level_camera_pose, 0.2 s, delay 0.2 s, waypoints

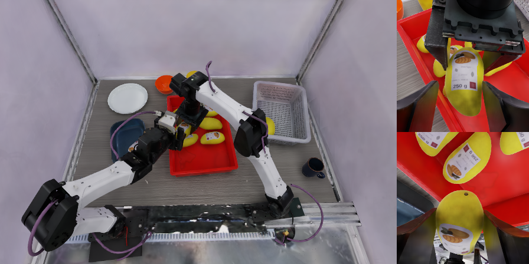R -50 776 502, -8 99 9, 86 12 -49, 55. L -82 740 460, 43 28 86, 89 -2 -45, 58. Camera 923, 0 85 52, 100 0 0
R487694375492599509586512451055 L480685365543528586589498455058

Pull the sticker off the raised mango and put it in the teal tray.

R487694375491599509587513451016 L482685367546526585589496454058
